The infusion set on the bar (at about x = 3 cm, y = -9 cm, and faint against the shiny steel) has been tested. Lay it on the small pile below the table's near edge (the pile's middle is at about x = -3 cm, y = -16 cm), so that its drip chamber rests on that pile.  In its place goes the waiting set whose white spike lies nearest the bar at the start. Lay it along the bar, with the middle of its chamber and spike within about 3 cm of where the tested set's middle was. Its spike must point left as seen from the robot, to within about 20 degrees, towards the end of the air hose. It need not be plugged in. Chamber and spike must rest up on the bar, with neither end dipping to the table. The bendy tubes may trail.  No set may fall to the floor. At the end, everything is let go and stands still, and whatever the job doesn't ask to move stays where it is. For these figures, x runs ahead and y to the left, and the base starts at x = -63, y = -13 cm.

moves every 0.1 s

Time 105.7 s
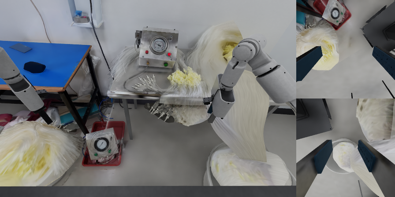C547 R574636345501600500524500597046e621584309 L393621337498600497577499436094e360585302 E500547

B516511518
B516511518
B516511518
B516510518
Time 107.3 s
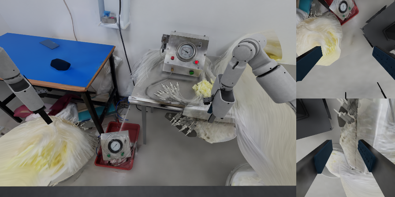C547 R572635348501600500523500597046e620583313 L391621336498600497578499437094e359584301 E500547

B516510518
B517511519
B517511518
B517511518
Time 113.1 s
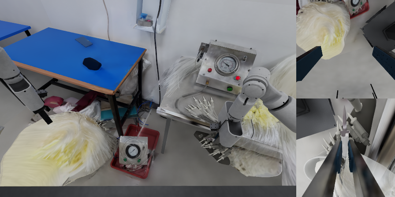C547 R580656325501600500528500596009e635597296 L391622337498600497577499436094e358585303 E500547

R500516500
R500512500
R500506500500500500515
R501502500500500500515
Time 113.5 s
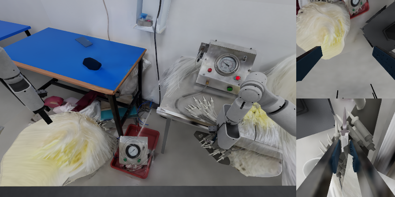C547 R580661325501600500528499596020e635600295 L391622337498600497577499436094e358585303 E500547

R501501500500500500508
hold
hold
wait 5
R500494500
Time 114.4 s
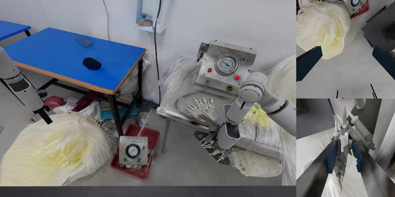C547 R580661325501600500528500596024e635599295 L391622337498600497577499436094e358585303 E500547

R500488500
R500473501
R499461501
R494456507500501500489
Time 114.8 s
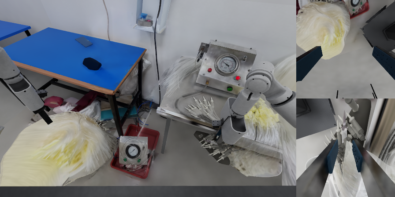C547 R580648326501600500529500596022e634594299 L391622337498600497577499436094e358585303 E500547

R489455513500502500489
R478474526501507500495e475477522
R468492538501512500500e466483521
R465498542500513500500
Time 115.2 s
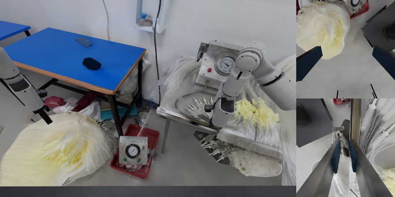C547 R572639336501600500539499592015e624586307 L391622337498600497577499436094e358585302 E500547

R465499541500512500500
R465499540500512500500
R464499540500512500500
R466500538501511500500
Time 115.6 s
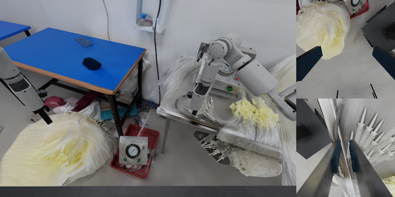C547 R556639356502600500558499582015e603579314 L391622337498600497577499436094e358585302 E500547

R468500536501511500500
R484510520500508500500
R496519505500503500500
R505519497
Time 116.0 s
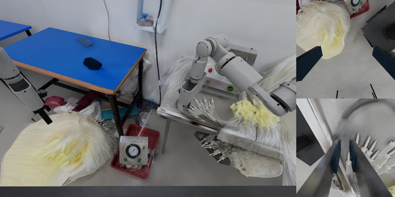C547 R550644363501600501564499577015e593576314 L391622337498600497577499436094e358585302 E500547

R507514495
R504507497
R501502499
hold
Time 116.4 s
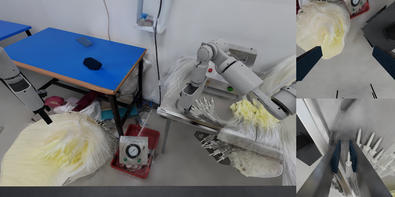C547 R551647362502600500564499576015e595579314 L391622337498600497577499436094e358585302 E500547

hold
R502504499
R505508498
R507510497
R508510496
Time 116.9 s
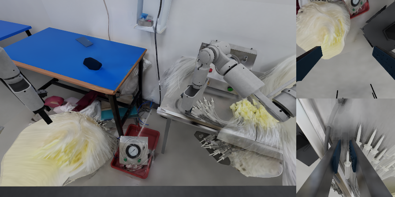C547 R553650361502600501564498576015e598582313 L391622337498600497577499436094e358585302 E500547

R509507494
R509504492
R509502492
R510502491
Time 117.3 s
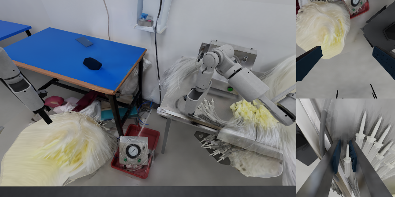C547 R557651358501600501564498576015e602585312 L391622337498600497577499436094e358585302 E500547

R509502492
R507501493
R505500497500501500486
R503501502500501500486
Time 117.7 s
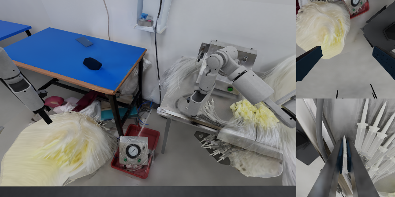C547 R559651356502600501565498576003e606586311 L391622337498600497577499436094e358585302 E500547

R502500502500500500495
hold
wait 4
R500494500
R501488501
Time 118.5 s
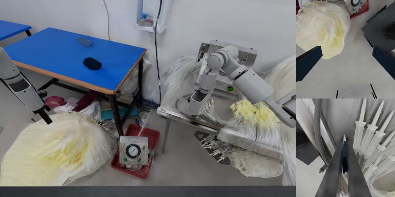C547 R560650356502600500565498576000e606585311 L391622337498600497577499436094e358585302 E500547

R502478502
R503470502
R508477489500491500500
R514488476500482500500
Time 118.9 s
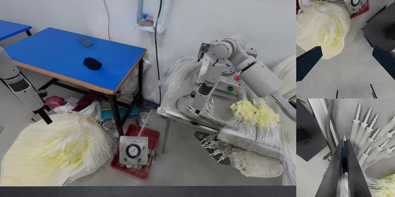C547 R562640354501600501557498582000e609581312 L391622337498600497577499436094e358585302 E500547

R517497471499479500500
R517501471500478500500
R512507481500487500500
R506511492
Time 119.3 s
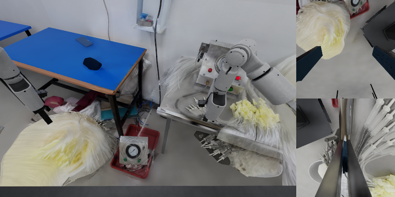C547 R568641344501600501536499593000e619584309 L391622337498600497577499436094e358585303 E500547

R501507497
R500502499
hold
hold
R500504502
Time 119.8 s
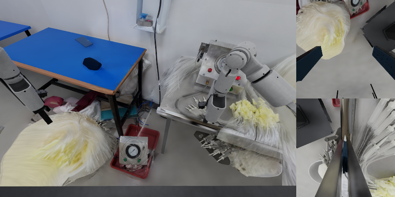C547 R568642344501600500536499593000e619585309 L391622337498600497577499436094e358585302 E500547

R499508503
R499510502
R500510500
R500505500500500500514
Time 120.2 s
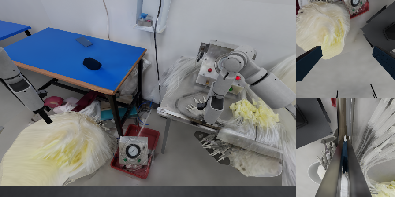C547 R568646344501600501536499593000e619587308 L391622337498600497577499436094e358585302 E500547

R500501500500500500513
R500500500500500500508
hold
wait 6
R500495500
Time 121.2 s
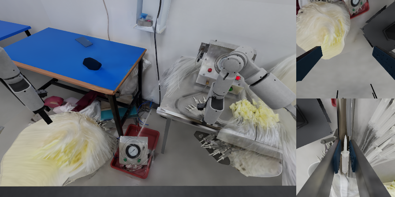C547 R568646344501600501536499593014e619586308 L391622337498600497577499436094e358585302 E500547

R500489500
R500480500500500500516
R500474500500500500516
R499468500500500500507
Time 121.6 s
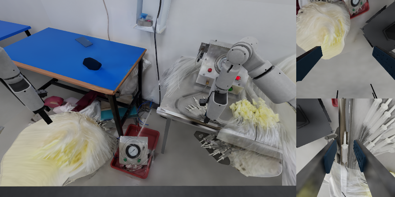C547 R569637344502600500536499593030e619582310 L391622337498600497577499436094e358585302 E500547

R499463500
R499472500
R500484501
R500492500
